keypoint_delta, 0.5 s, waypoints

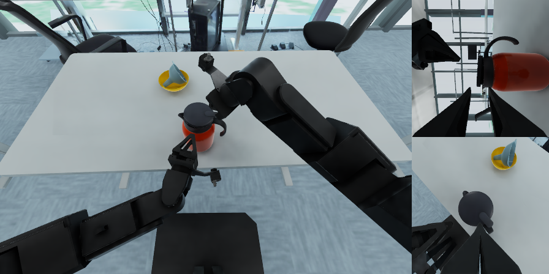R 23 340 301, -41 84 35, 66 1 75, 0. L -36 406 225, 24 -1 97, 0 100 1, 32. Base. Camera 576, 1 86 50, 100 -1 0

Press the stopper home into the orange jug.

R451542520508508488508508488 L495501475500518500499482501 B500500501
